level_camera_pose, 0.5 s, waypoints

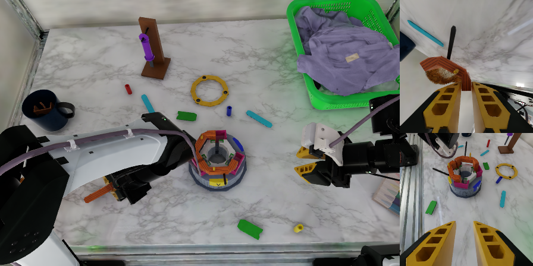R 182 570 216, -72 67 20, 26 -1 96, 26. L -232 634 189, -69 72 -2, 49 44 -75, 15. Camera 696, -4 89 45, 100 5 0
R546643304428567520526499596026 L442658297431572498549544425015

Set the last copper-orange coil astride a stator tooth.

L476628308472591530567541438000
